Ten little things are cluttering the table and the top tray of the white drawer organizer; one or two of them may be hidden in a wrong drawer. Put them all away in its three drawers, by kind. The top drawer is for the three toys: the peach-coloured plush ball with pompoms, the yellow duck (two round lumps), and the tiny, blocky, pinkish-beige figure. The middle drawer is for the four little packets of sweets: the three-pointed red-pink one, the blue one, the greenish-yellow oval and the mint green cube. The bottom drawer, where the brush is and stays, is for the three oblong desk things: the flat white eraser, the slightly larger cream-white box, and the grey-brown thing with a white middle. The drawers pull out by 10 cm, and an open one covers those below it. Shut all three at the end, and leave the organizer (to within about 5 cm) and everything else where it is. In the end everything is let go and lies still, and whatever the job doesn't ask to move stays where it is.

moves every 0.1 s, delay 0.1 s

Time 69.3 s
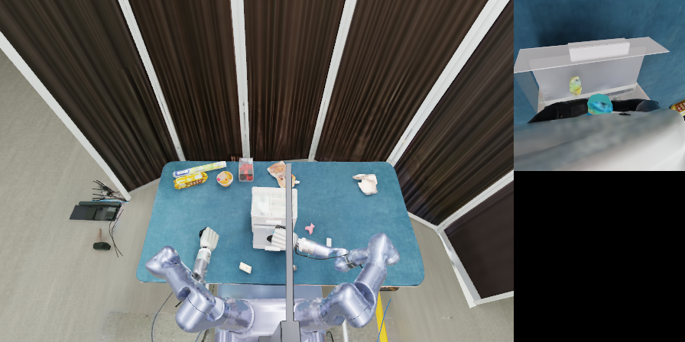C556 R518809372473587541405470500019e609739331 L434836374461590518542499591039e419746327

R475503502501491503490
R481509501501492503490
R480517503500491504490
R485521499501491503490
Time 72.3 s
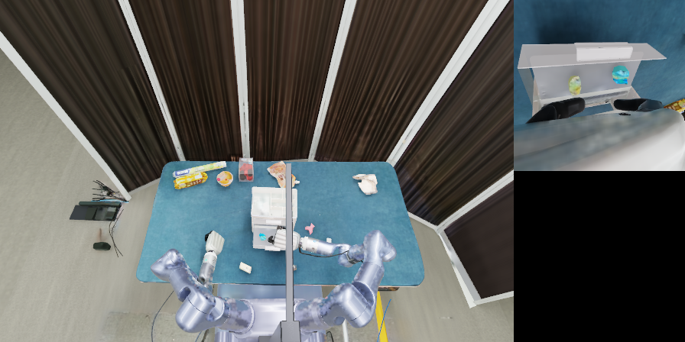C556 R523808370469586541405469493033e608737333 L441840370461590518542499591039e422751326

R526500502499508497505 L502505499
R532501503500509496505 L500506500
R538502504500511495500 L501507499499499499500
R526501502499507496500 L501505499
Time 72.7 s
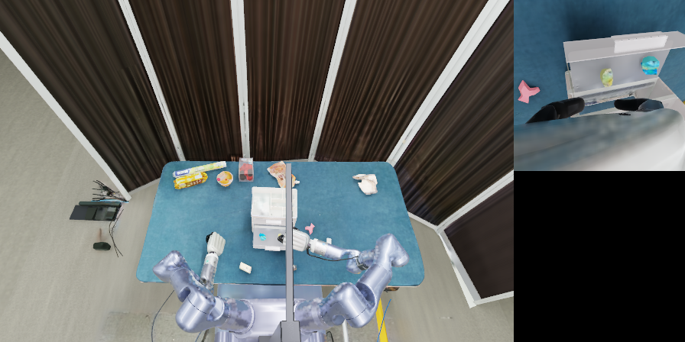C556 R537808371480587544403475506035e616733327 L442842369462591518541499591039e423753325

R525503505499507497500 L500504500
R530505509499510496500 L500505500
R535506511499511496500 L500505499
R523503508499507497500 L500503499
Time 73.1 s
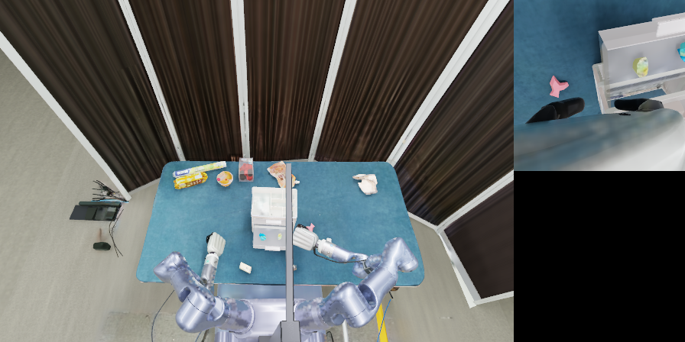C556 R548810374490589545404480518035e620730323 L442844369462591518541499591039e424754325

R522506511499507497500 L500502500500500500460
R525509516499509496500 L501501500500500500460
R531511519499511495500 L501501499500500500489
R520507512499508497500 L500500499500500500493
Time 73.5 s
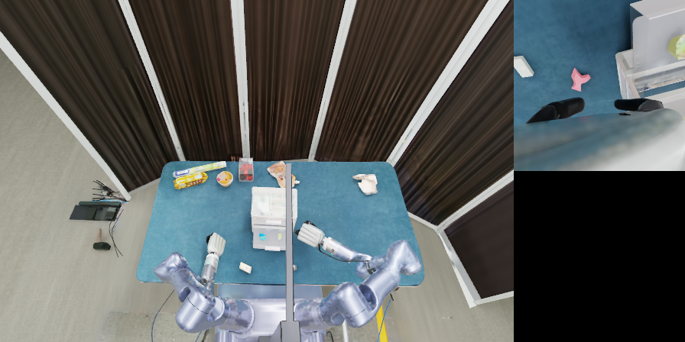C556 R558813380500590544406486530035e621730321 L442844369462591518541499591011e424755324

R517509515499508497500 L500500500500500500493
R519512521499509497500 L500500500500501500493
R522515524498510496500
R514510516498507498500
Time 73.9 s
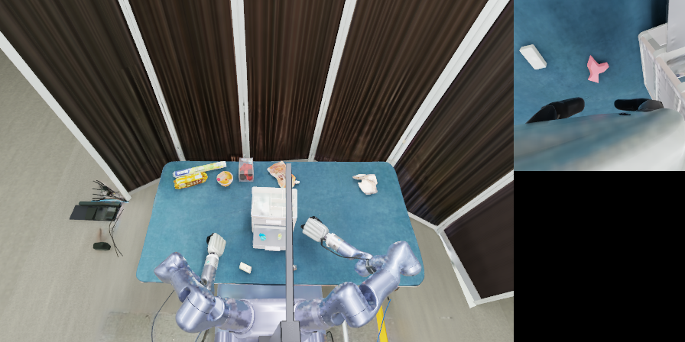C556 R565817386509590542409490540035e621731321 L442844369462591518541499591011e424755324

R510510518499507498505
R512514524498509496505
R513517527497511497500
R507511518498507498500
